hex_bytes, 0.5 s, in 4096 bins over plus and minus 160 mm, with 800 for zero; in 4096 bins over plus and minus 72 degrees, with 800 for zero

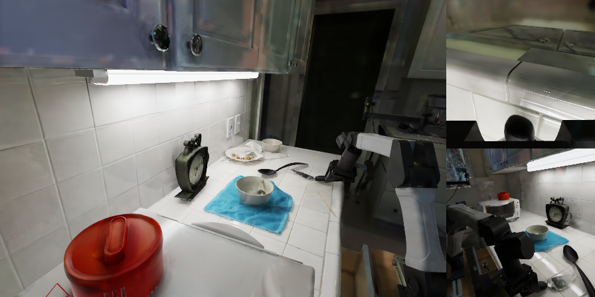R 485 453 881, 3 92 38, -38 37 -85, 29. Camera 679, 1 34 94, 100 -3 0

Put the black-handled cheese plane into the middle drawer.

81479C75D816800800FFF
